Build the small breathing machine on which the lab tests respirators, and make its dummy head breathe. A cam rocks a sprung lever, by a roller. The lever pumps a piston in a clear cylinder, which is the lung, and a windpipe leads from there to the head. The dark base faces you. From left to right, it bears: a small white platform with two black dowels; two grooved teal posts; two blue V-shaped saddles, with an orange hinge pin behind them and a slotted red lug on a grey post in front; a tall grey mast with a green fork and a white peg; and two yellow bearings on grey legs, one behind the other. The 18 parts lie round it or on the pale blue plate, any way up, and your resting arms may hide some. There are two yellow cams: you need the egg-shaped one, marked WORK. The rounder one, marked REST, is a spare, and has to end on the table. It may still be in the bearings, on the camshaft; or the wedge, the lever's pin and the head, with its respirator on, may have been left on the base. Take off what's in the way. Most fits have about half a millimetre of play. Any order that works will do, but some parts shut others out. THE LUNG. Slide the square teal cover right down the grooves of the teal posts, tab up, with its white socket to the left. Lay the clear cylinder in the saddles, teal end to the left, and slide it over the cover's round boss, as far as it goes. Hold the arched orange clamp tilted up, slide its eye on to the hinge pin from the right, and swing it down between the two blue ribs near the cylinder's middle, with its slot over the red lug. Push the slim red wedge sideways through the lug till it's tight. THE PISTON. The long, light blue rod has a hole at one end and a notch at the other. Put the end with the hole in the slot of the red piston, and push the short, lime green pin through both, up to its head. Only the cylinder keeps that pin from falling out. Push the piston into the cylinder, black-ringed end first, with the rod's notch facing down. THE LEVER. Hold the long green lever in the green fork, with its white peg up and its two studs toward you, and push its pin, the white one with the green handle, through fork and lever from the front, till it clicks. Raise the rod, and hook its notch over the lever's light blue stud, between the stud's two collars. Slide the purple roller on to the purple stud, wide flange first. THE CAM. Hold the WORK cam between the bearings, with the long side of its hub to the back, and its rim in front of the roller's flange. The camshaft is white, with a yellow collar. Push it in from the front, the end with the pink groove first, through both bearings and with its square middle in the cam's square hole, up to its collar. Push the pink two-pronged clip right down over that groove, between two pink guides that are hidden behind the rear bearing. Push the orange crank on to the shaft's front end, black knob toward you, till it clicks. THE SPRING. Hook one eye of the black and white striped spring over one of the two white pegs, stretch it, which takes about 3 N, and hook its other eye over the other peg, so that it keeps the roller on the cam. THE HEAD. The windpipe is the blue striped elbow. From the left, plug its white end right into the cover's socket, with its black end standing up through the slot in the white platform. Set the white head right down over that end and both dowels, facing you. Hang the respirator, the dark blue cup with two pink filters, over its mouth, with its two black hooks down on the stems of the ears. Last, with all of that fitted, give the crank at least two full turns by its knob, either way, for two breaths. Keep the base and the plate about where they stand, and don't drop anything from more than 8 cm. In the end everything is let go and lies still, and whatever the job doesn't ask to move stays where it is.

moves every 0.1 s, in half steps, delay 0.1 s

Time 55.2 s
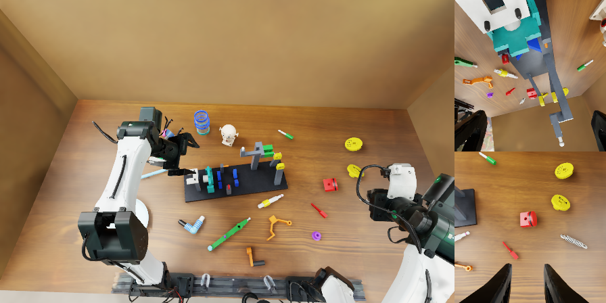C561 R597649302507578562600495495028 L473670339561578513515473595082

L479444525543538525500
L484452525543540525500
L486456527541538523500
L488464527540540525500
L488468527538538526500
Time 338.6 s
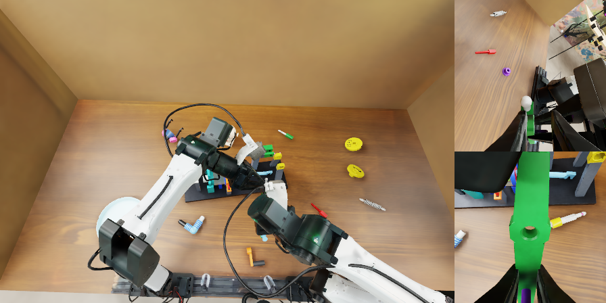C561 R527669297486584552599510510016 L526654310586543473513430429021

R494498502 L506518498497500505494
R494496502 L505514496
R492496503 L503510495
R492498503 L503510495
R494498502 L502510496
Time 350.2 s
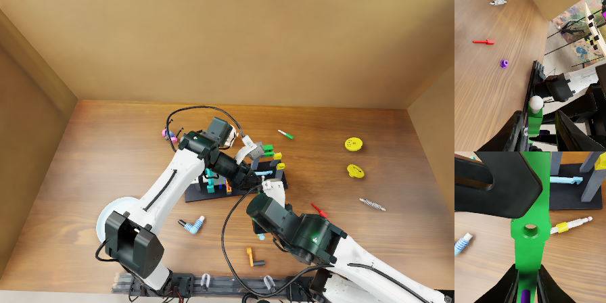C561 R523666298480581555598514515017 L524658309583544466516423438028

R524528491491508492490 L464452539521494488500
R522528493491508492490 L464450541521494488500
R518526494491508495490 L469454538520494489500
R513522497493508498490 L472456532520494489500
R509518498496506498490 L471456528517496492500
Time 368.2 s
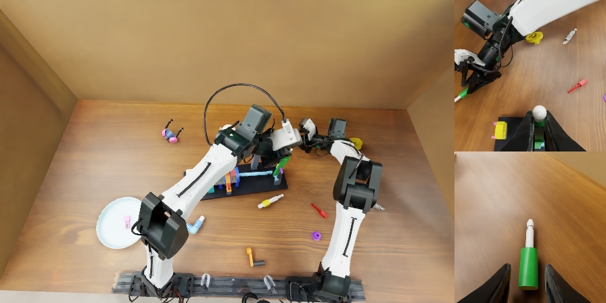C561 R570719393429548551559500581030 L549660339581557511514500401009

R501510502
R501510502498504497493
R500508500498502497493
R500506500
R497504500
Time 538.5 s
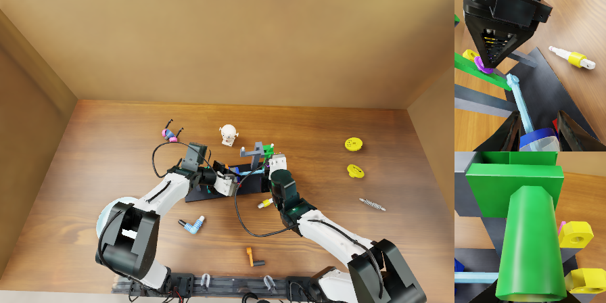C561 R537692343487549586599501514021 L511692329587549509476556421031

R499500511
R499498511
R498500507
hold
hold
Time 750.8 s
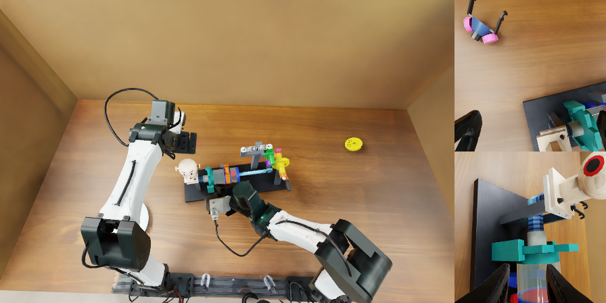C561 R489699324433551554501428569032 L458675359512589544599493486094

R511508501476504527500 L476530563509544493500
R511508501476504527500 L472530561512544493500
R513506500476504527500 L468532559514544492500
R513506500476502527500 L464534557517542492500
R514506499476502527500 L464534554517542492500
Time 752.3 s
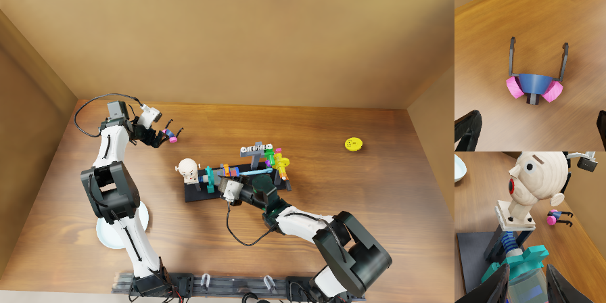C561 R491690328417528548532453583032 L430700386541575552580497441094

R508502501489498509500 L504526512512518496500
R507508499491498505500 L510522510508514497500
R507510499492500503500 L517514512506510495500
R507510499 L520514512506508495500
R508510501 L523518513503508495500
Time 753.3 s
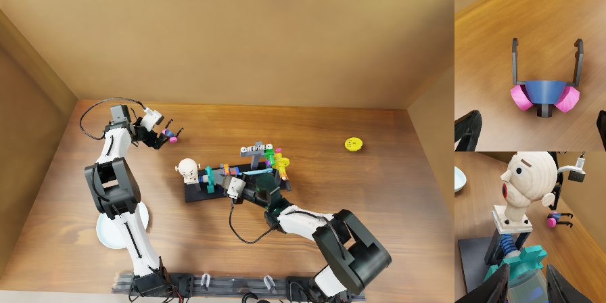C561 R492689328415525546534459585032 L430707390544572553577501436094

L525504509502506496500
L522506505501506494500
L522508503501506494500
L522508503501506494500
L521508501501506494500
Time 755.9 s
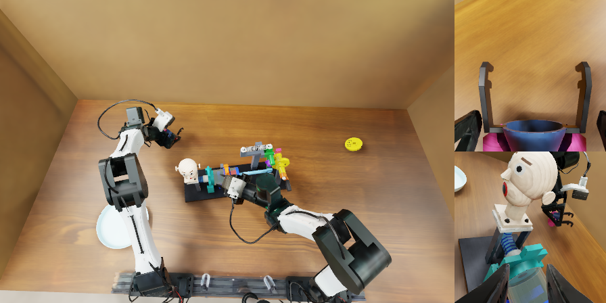C561 R492689328415525546534460585032 L440716397549569553575499433094

L499504506501498504492
L498504504
L497504502
L494504502
L496504501
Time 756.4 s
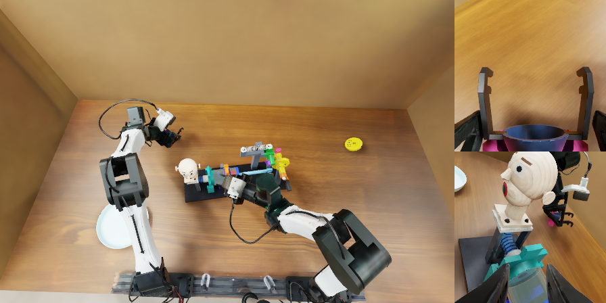C561 R492689328415525546534460585032 L440716397549569554574500433087

L496504501498498504493
L496504501500498503493
hold
hold
hold
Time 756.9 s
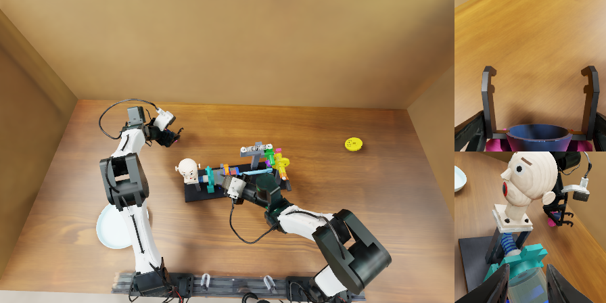C561 R492689328415525546534460585032 L440716398547570554575501434081

hold
L500502497499500498481
L500502497499500498481
L500502497500500500490
L502502499500502500490
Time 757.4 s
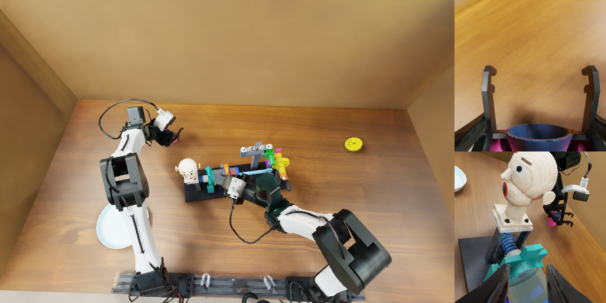C561 R492689328415525546534460585032 L440716398547570554575501434073

L500502497500502500490
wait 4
L500458500503500500490
L500416500506500501490
L510374497507498502490
L519336495511496504490
L516342510518496506490
L527332504518492506490
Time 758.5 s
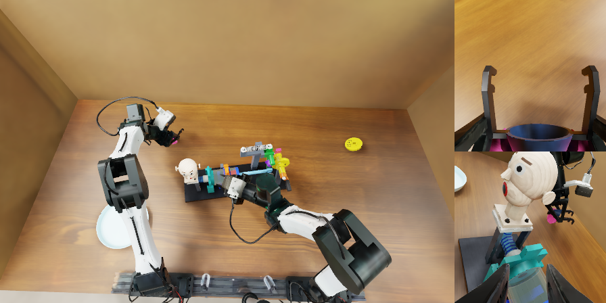C561 R492689328415525546534460585032 L442706394548572550575496434073

L537342486508486507490
L545368464497482505490
L549384456495482507490
L538408455494482505490
L536416443489478506490
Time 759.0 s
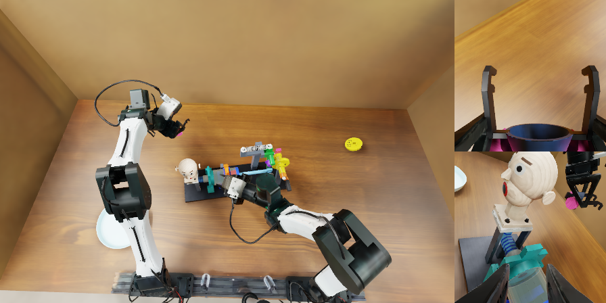C561 R492689328415526546534460585032 L451689388544575549578496437073

L541412432488474507490
L549400420491470507490
L553390415496468508490
L539404418497468510490
L528424422496468508490
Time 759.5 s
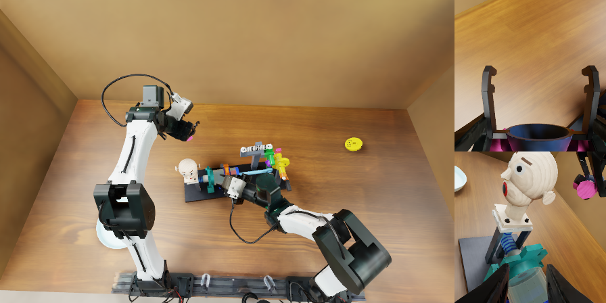C561 R492689328415526546534460585032 L465673372534582546585493448073

L517444431496468508490
L513454426496468508490
L512454422499468508490
L509452421500468510490
L505454419505466509490
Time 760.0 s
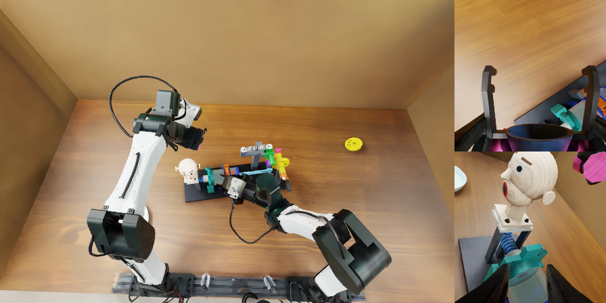C561 R492689328415526546534460585032 L471667358525586544591495459073

L500462416505464509490
L495470417503464508490
L490476416506464508490
L484484416509462508490
L481488415511462507490
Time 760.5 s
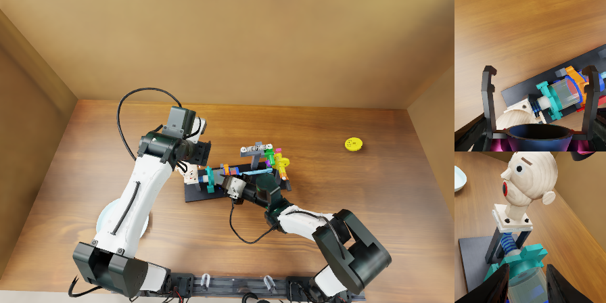C561 R492689328415526546534460585032 L475664341515587546596498472073

L475498420515458506490
L469508422519456505490
L467512432521456504490
L461524447522456503490
L456538458526456500490
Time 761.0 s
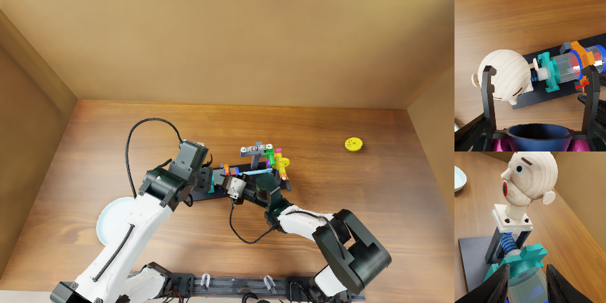C561 R492689328415526546534460585032 L474668323503584554600502492073

L457544465522462503490
L457550475521466501490
L460546488521470501490
L465534492517476502490
L468524505510482503490
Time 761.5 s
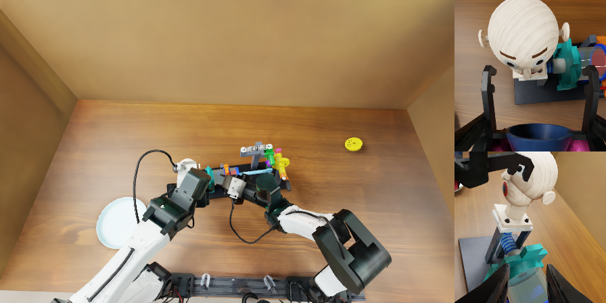C561 R492689328415526546534460585032 L469681318494579560600502508073

L472514520505486503490
L472516522504488505490
L474516516501490507490
L485494520507494502490
L494472531513494500490
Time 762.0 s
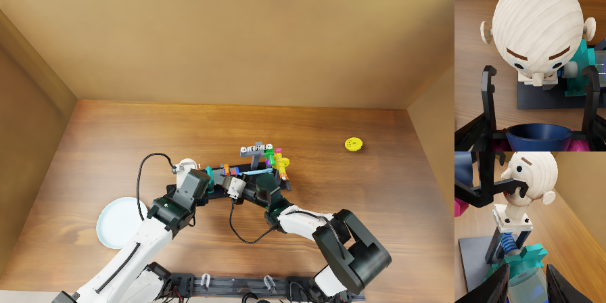C561 R492689328415526546534460585032 L468685321491579561599502511073

L494470528513494500490
L491470520511496501490
L489466519513496500490
L488466517513494500490
L490466516512494498490
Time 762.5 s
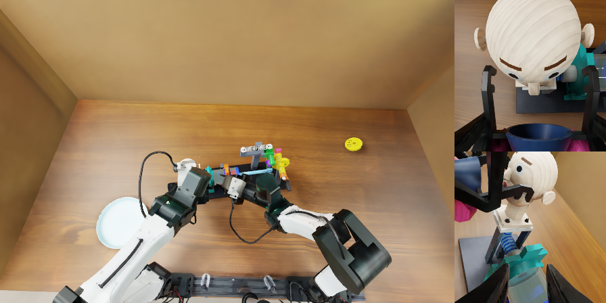C561 R492689328415526546534460585032 L469685322491579561599503511073

L490468516512494498490
L490472513510494500490
L491480507508496501490
L494486505506498501490
L496492501
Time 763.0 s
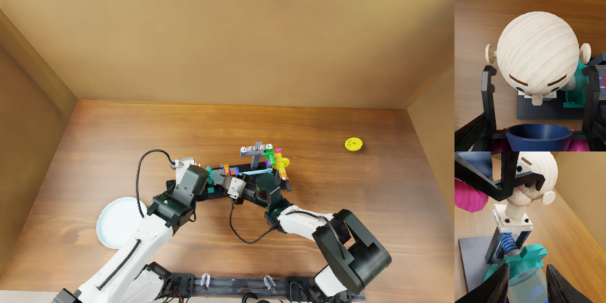C561 R492689328415526546534460585032 L468681324490576564599501513073

hold
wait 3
L501500504
L499500508499500498490
L500500510496500498490
L503504510493502498490
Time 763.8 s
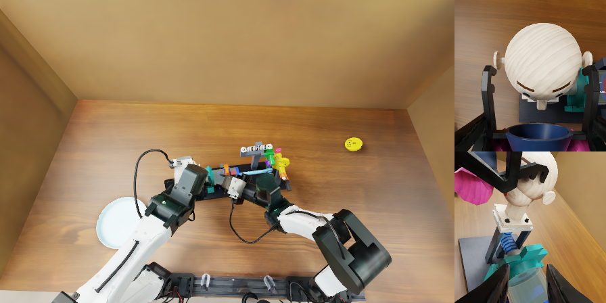C561 R492689328415526546534460585032 L466680325489575565599501515073

L506510511493502498490
L506514508490504497490
L506516508493504498490
L507514509493504498490
L507516509493502498490
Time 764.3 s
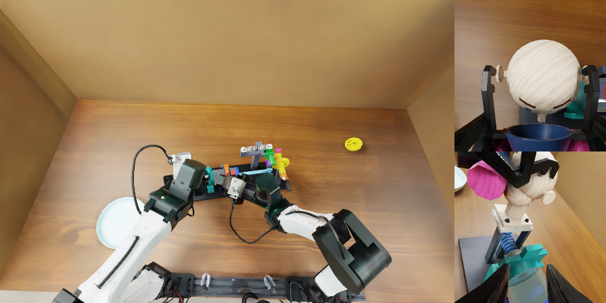C561 R492689328415526546534460585032 L466679327490575565599501515073

L507516509493502498490
L506516508493502498490
L508516507494504499490
L507516505496504498490
L507516505496504498490
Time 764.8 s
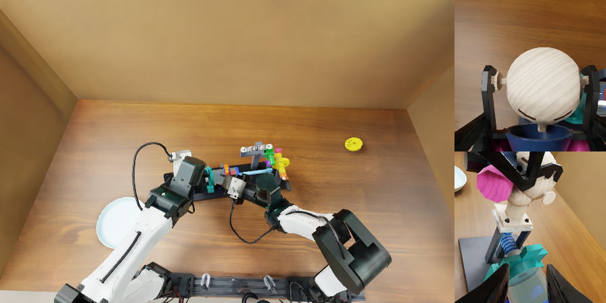C561 R492689328415526546534460585032 L466679330490575565599501515073

L506518501493504498490
L507518499493502498490
L507518499493502498490
L507518499493502498490
L507516499493502498490
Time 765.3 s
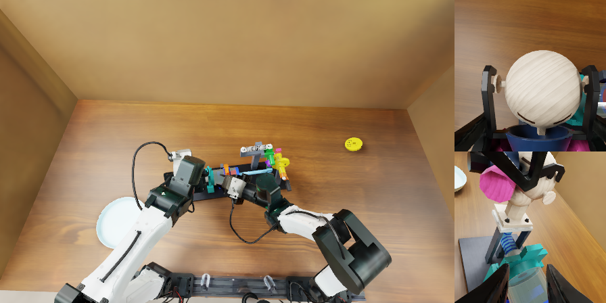C561 R492689328415526546534460585032 L466680330490576565599501514073

L507512499
L506508498
L503504498
hold
hold
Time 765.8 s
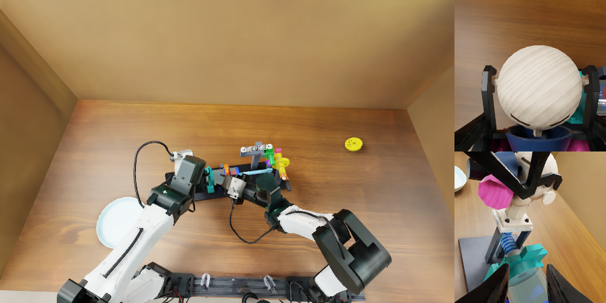C561 R492689328415526546534460585032 L467681330491577563599500513073

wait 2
L497518492497500502490
L496532485494500505490
L495544481492500506490
L494542482492500506490
L496534485494500505490
L499532486494500505490
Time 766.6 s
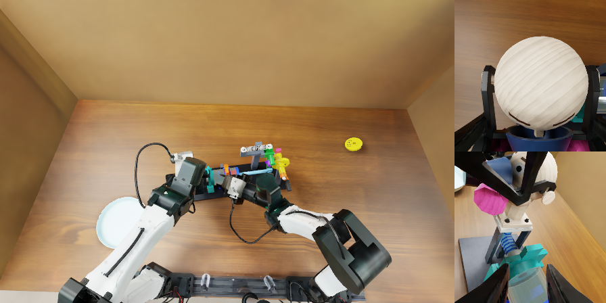C561 R492689328415526546534460585032 L467683329491578562599501513073

L499526486498500504490
L498518484502500503490
L498518481
L498518481502502506490
L498516488
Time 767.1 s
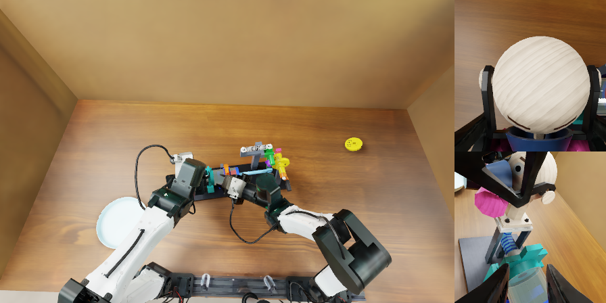C561 R492689328415526546534460585032 L467684329492576564599499514073

L498512494501502504490
L500508500
L501506502500500503490
L500508500
L500506500
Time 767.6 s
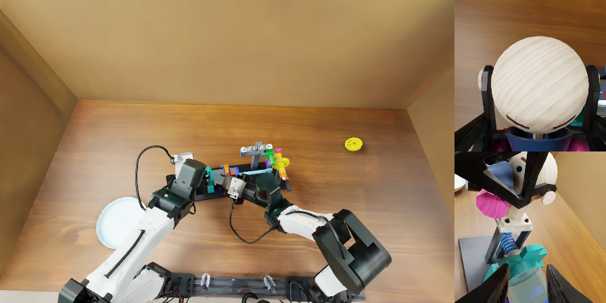C561 R492689328415526546534460585032 L467684330492576565599499514073

hold
hold
L503504500
hold
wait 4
L499504498
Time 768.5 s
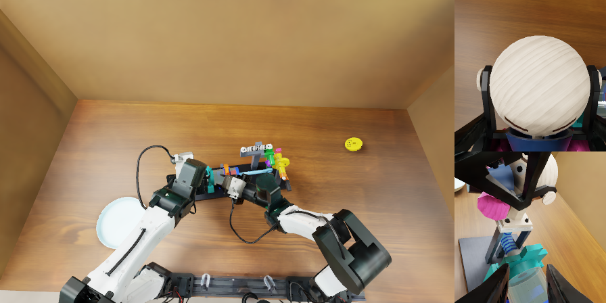C561 R492689328415526546534460585032 L467684330491576565599500514073

L499506498
L499508498
L500508497
L499510496
L499510496
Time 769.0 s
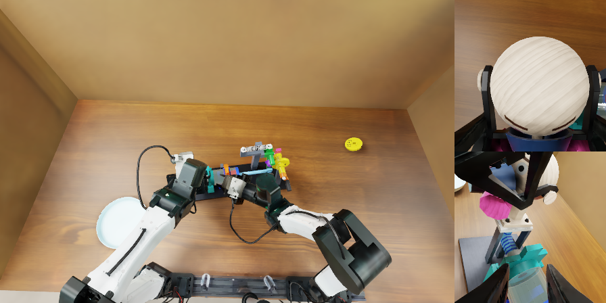C561 R492689328415526546534460585032 L467684331491575565599500514073

L499510496
L499510496
L499508496
L499508496
L499508496
L499508496
hold
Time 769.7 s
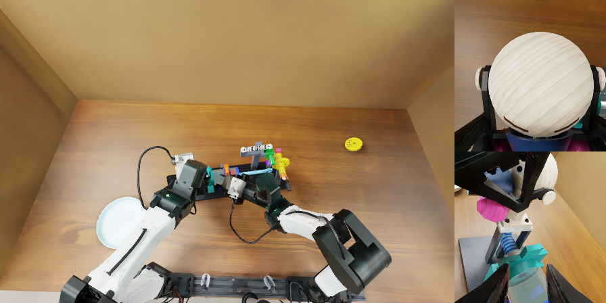C561 R492689328415526546534460585032 L467685330490575565599501514073

hold
L502500499500500500508
hold
hold
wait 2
L502500499500500500514
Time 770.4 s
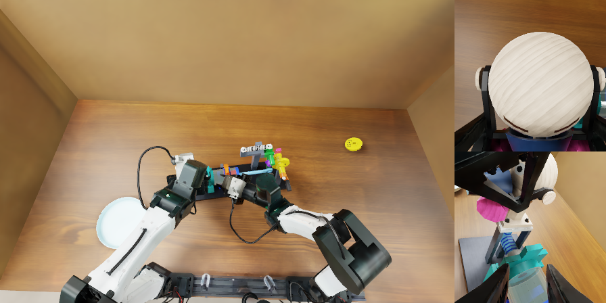C561 R492689328415526546534460585032 L467685330490575565599501514073

hold
L500498500500500500496
L498498501500500500488
L498498501500500500493
hold
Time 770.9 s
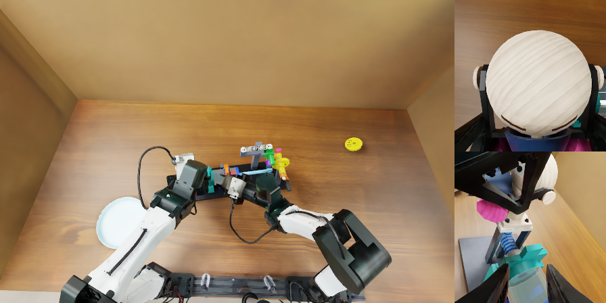C561 R492689328415526546534460585032 L467685330491576565599501513075

hold
hold
L498498501502500499518
L498498501502500499518
L498498501502500499509
hold
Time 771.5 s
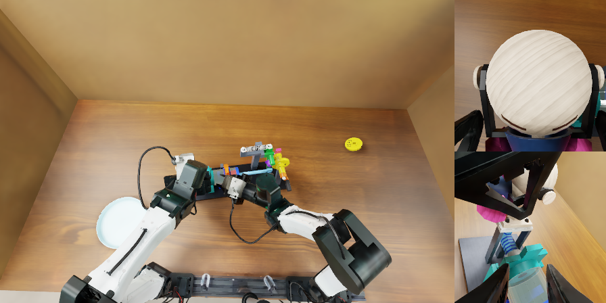C561 R492689328415526546534460585032 L467685330491576565599501513092

hold
hold
hold
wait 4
R517492499500508500500
R534482498498516501500
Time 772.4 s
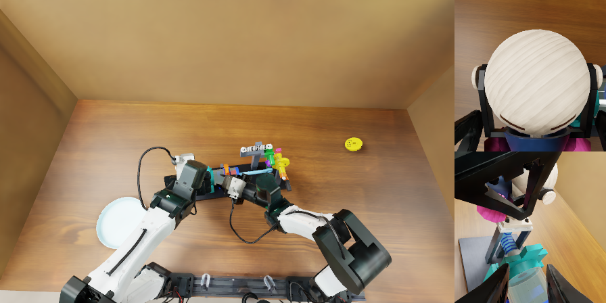C561 R492689328415525546534459585032 L467685330491575565599500513092

R553484499491524502500 L505476483
R564494503483530501500 L507454467503498498500
R571504505476536501508 L516432462512506496500
R575502504472540504508 L529412472522512495500
R576500506472542507500 L533430471524520499500
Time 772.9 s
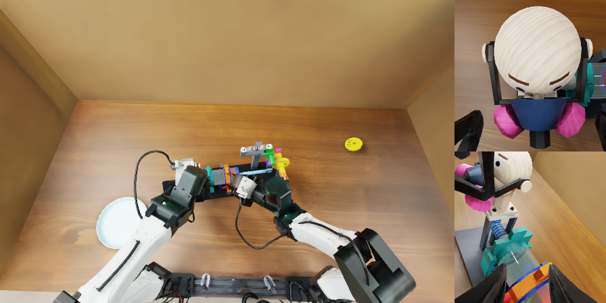C561 R503686327423529556546465582038 L468682323494576565600500509092

R579500506473542508500 L537454466524526501500
R579504503473542508500 L537468463525530503500
R581508499473544508500 L535480460524532504500
R582510497475544510500 L533484461527532504500
R582514494475544510500 L535488460528532503500
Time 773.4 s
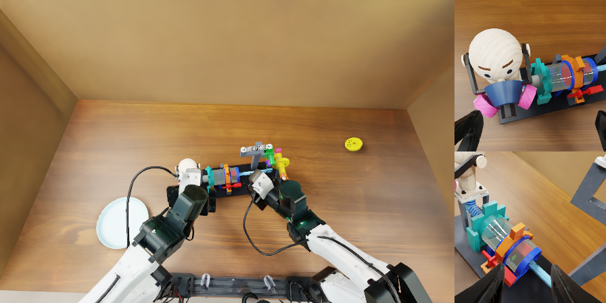C561 R519684326440538570569481570039 L478671315514560578599495486092

R582520491475544510500 L532484467528530500500
R583522488476546509500 L531478475527526499500
R584524487478546507500 L524488479523520500500
R584526484478546507500 L521506475518518504500
R586528480479546506500 L510516484509512505500
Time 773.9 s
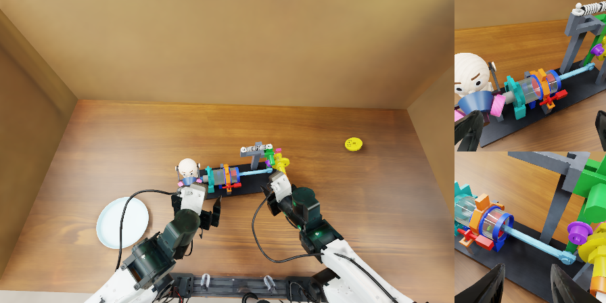C561 R536686323459548578586493550039 L484667308533542584594494466092

R587530477479548506500 L504512492503504508500
R584528474481546505500 L502504499
R577526475482544504500
R558520482487534503500
R549518484488530502500
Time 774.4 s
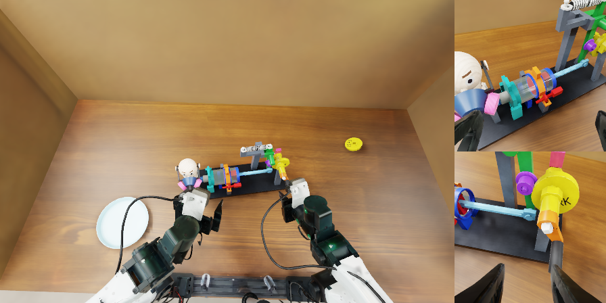C561 R550689317478556580596499527039 L485668307534541584593496464092

R546520484487526500500
R542516485487524500500
R527516499493516501500
R512514511496510501500
R505514516498506501500
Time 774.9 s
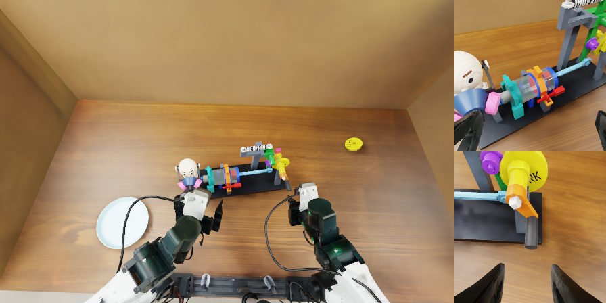C561 R556691315487559579599501516040 L485669308533542585594498465092

R502520516
R503522513
R502528512494502499500
R503528508494502499500
R502524503493502498500
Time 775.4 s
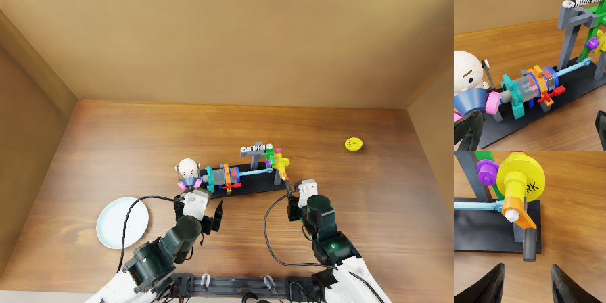C561 R556692318487558580599501515040 L485669308533542585594498465092

R502520499494500499500 L500496500
R500516500 L501496502
R502516499 L501496502
R500516500 L501496502
R500514500 L500494500
